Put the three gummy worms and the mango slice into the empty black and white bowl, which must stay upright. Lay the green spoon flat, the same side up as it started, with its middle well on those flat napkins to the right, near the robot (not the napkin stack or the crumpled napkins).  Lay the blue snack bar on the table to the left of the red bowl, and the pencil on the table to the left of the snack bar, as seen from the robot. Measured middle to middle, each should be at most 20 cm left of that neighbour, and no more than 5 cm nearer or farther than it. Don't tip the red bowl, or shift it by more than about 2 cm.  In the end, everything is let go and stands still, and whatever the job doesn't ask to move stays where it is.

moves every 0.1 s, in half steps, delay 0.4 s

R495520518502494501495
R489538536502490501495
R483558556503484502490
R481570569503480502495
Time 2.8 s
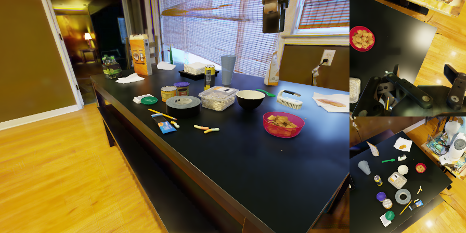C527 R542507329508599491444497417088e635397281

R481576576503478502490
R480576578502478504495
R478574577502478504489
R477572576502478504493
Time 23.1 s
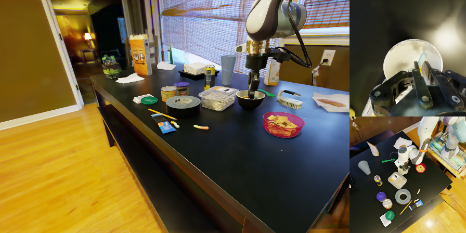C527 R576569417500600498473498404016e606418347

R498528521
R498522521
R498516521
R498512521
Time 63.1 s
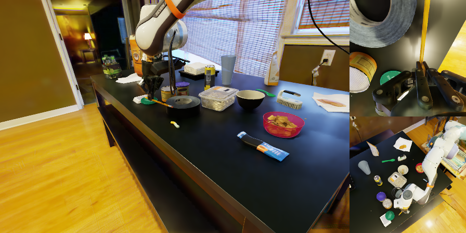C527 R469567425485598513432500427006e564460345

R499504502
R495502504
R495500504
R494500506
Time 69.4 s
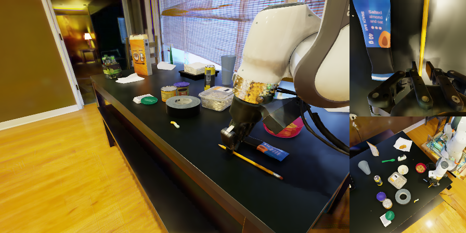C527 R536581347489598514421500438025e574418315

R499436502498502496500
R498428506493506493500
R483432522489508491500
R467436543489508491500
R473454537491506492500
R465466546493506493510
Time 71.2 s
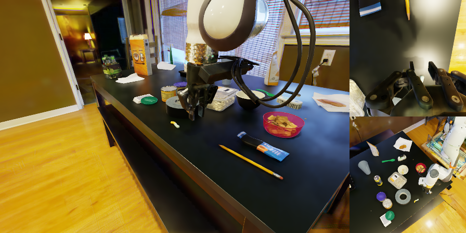C527 R512564371494600507415499448034e579416320

R464504541493502493500
R472502532493502493500
R477502528494502494500
R482502524494502494500
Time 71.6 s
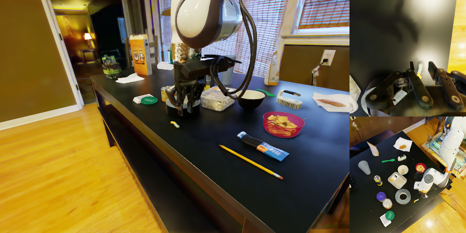C527 R504565380496600505413499450034e575421325

R483500522493502496500
R487500520493502496500
R490500519494500494500
R491500518494500494500
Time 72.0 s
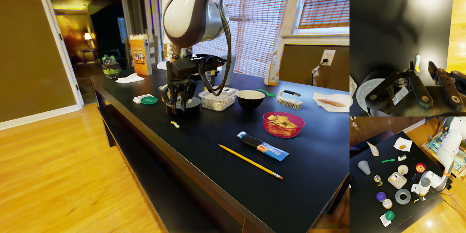C527 R499565384497600504413499451034e572425327

R492498516494500494500
R492498516494500494500
R495498511494500494500
R500498507494500494500
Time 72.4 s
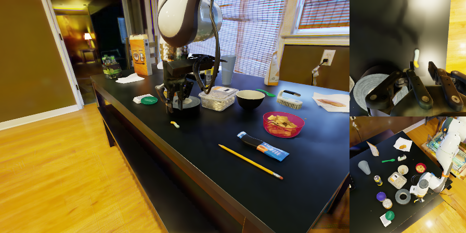C527 R496565387498600503412499452034e571427328

R502500504495500497500
R506498502495500497500
R506498502496500495500
R506498502496500495500
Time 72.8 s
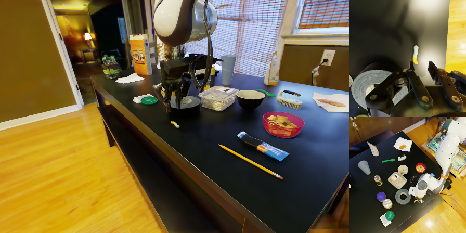C527 R494565389498600502412500453034e570429329

R506498502
R503498502
hold
hold
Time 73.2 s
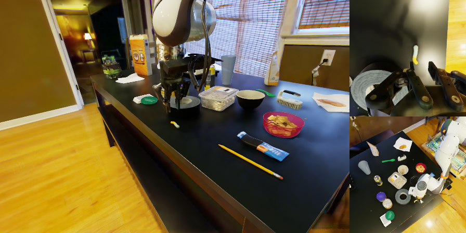C527 R494565389499600501412500453034e570430330

hold
hold
hold
R503528502500498500500
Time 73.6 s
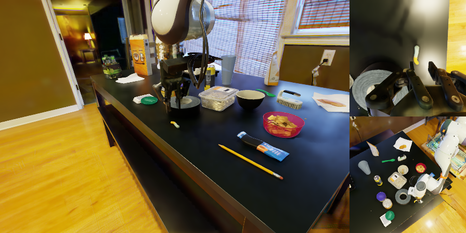C527 R495565389500600500412500453034e570430330

R504554501
R503578502502496501500
R499592504
R495576508
R489556510
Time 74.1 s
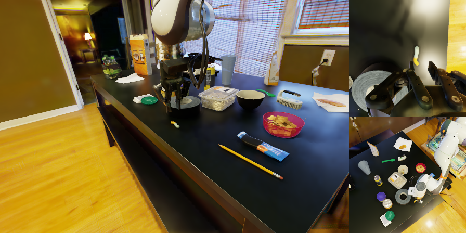C527 R495566389501600499412500453034e569431330

R488532511504500505500
R486518510504500505500
R486510510504500505500
R489508510504500505500
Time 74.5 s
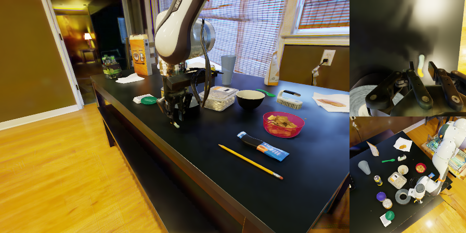C527 R497578388502600498413501451034e566436333

R490506508504500505500
R493504507504500505500
R493502507504500505500
R493502507504500505500
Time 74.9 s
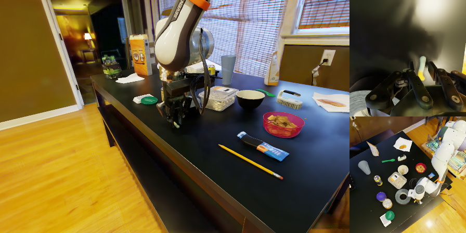C527 R496581389502600499413501451034e565439334

R495502504
hold
R501502498501500503466
R502500497499500502466
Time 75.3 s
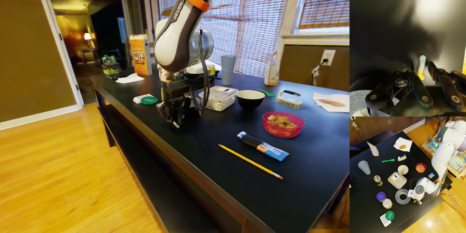C527 R496582389502600499413501451034e565440334

R502500497500500500469
R507500497498500499479
R505476496498500499486
R505450496498500499486
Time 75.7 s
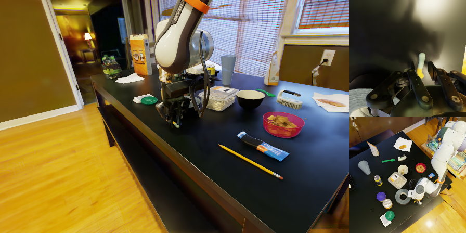C527 R495582390500600500413500451026e565440334

R506416494498500499486
R507386493
R515402488
R520430487
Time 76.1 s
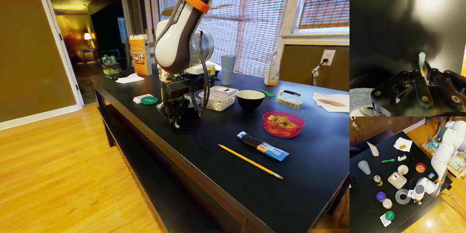C527 R495582390500600501413500451014e565440334

R524464485497500493490
R526486486497500493490
R524492489497500493490
R520490492499500494490
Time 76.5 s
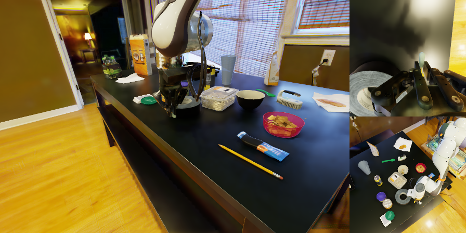C527 R492570391497600501413498451014e568434332

R516486494
R511486498
R506488499
R503494499
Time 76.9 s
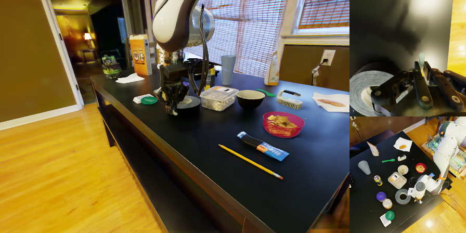C527 R494569390498600500413498451014e569432332

hold
R500504500
R499504502
R498504503
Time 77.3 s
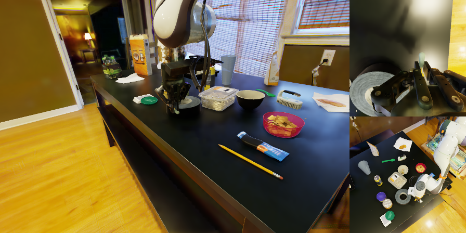C527 R495567389499600499413499451014e570431331

R498504503
R498504503
R496504502
R496504502
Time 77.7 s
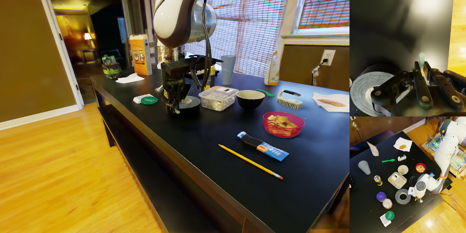C527 R496567389500600500413500451014e570430331

R496504502
R506490506
R515478510
R540470519500498500490
R563462524
R583464526
R595468526
R598474526499494502490
R594478524498494503490
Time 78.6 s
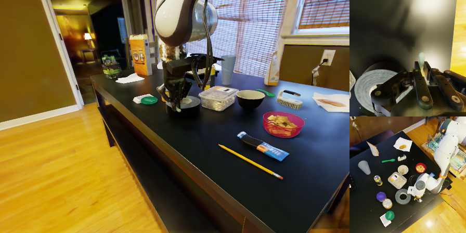C527 R498565391501600501413501451014e571429331

R592482524499494504490
R589484525501494506490
R588486526501494506490
R586488525501492506490
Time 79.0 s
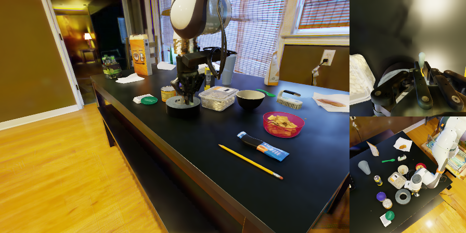C527 R511562397502600500412502452014e576424332

R585488527501492506490
R585488527501494506490
R584488529501494506490
R584488529501494506490
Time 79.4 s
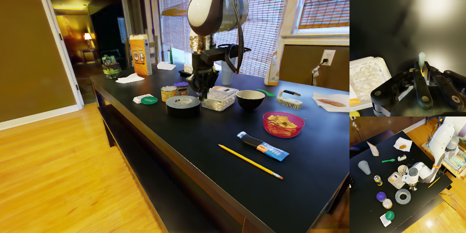C527 R525561402503600499413502451014e582421334

R584490529503494507490
R581490529503494507490
R582490528503494507490
R581490529503494507490
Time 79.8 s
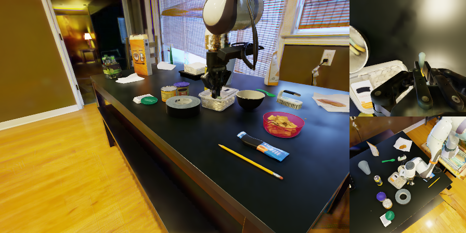C527 R538561406503600499413502450014e587418335

R581490529503494507490
R580490531502494508490
R580496531502494508490
R577500532502496508490
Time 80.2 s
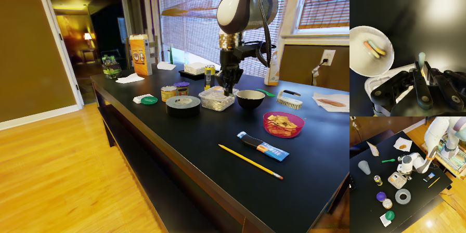C527 R551561411503600499414502449014e592417337

R570512529503496507490
R558518524503496507490
R540520519503496507490
R523528515503496507490
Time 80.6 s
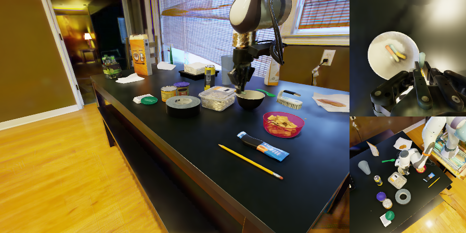C527 R565562416503600499415502448014e597416339

R512534515503496507490
R504536512503498507490
R501534513503498507490
R496530514503498507490
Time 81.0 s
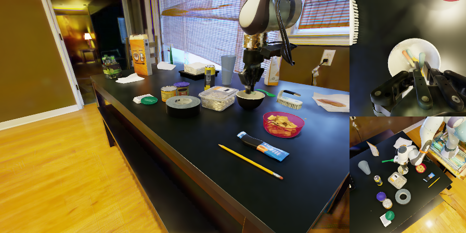C527 R575564419503600499415502447014e600416342

R493526514503498507490
R488524514503498507490
R487524516503498507490
R486522517502498508490
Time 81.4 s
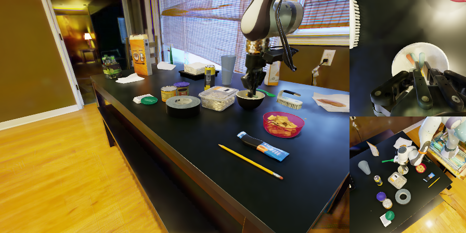C527 R578568419503600499415502447014e599418344

R486516517502498508490
R487512520504498508490
R487508520504498508490
R486506517504498508490
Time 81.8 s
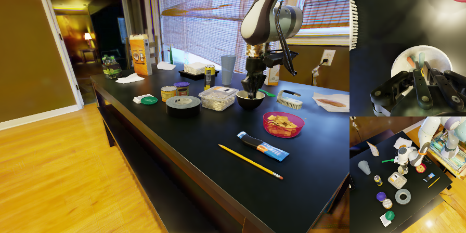C527 R578571419504600499416502447014e599420345

R487506516503498507490
R487504516503498507490
R491506513501498506516
R495506511502500504516
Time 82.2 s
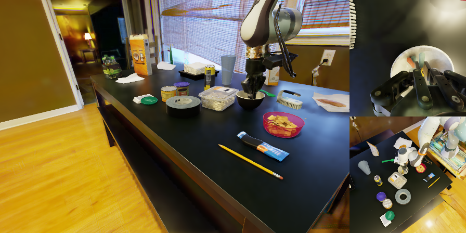C527 R578572419503600499416502446014e598420346

R497504508501500503516
R498502503500500500508
hold
hold
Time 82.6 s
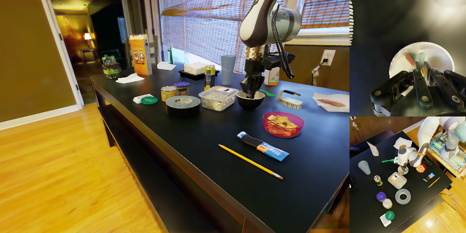C527 R577572420501600500416501446018e599421347

hold
R501498496
R501498496
R501498496
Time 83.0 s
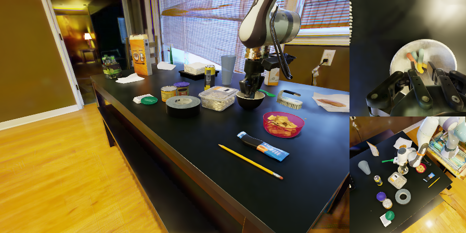C527 R576573421500600500416500446030e599422348

R501498496
R501498496
R502498497
R502498497
R504498498
R504498498
R504472498
R504446498
R512434496
R519430496
R547440490500498500506
R569452486498498499506
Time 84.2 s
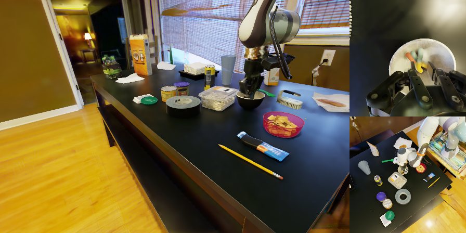C527 R576572422500600500416500446030e599421347

R590466483498496499508
R601474485
R605482485498494499507
R603486486500492500505
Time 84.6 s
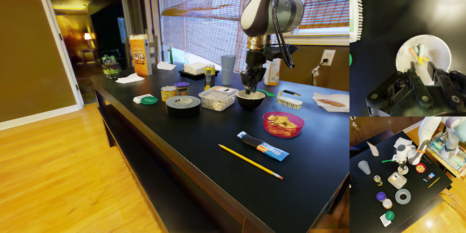C527 R578564423500600501416500446033e601417343

R600488486500492500508
R596488489502492501500
R595488490502494501508
R595490493502494501500
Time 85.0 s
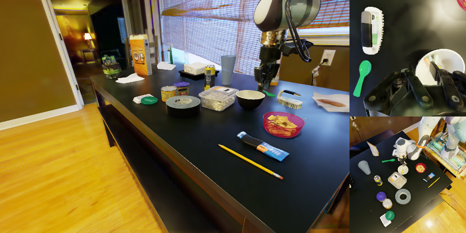C527 R592562422500600500415500447042e607414342

R594490495503494502508
R594490495503494502500
R594490495503494502507
R591490495503494502500
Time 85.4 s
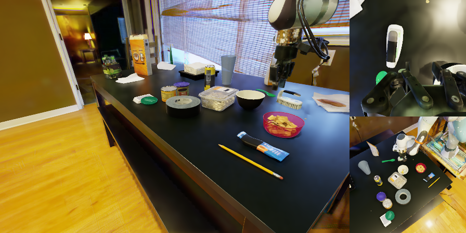C527 R607561421501600498416500445050e612413342

R591492495505494503506
R589492496505496503500
R590494497505496503506
R590494497505496503500
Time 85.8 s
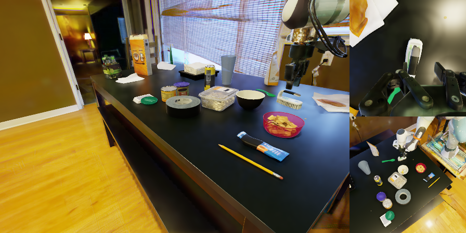C527 R622561421501600498417500444059e617412342

R591496500505496503506
R591496500504496501500
R592500503504496501507
R587502507504496501500
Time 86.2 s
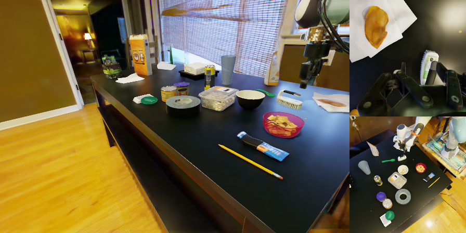C527 R636561421501600498417499444065e622412343

R564504511503496502500
R558508514503496502505
R551512514503496502505
R546514514503496502505
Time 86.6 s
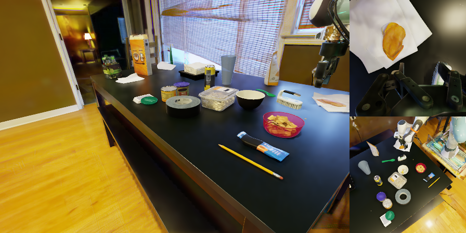C527 R650561419501600498418500443072e626412343

R544514512
R532512514
R526514515503496502508
R522514514503496502508
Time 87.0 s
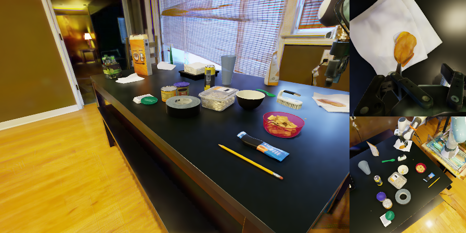C527 R658561419501600499418500443079e630412344

R519516515503496502507
R520518513
R519518515
R521518516
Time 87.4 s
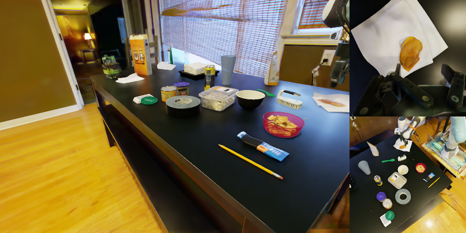C527 R663562419501600499418500442084e631414345

R515514517
R511512517
R506508516
R503506517
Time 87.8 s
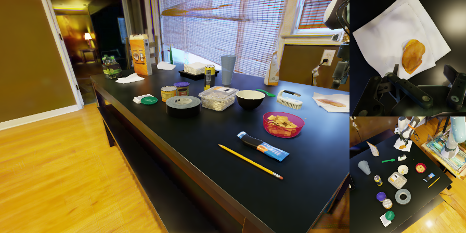C527 R665564418500600498419499442088e632415346

R503506517
R505506515
R506506513
R506506509
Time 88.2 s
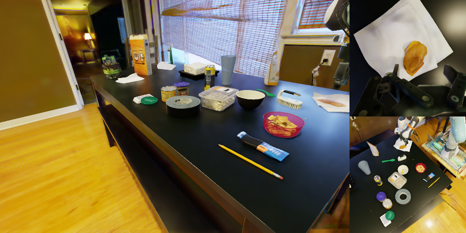C527 R666565418500600498419499442088e633415347

R503504507
hold
hold
hold
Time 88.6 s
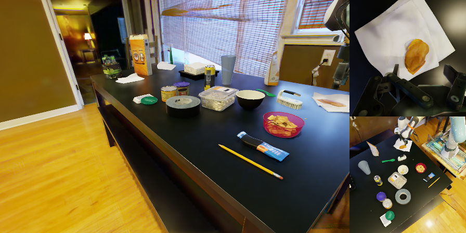C527 R667565420500600499419499441088e634416347

hold
hold
hold
hold
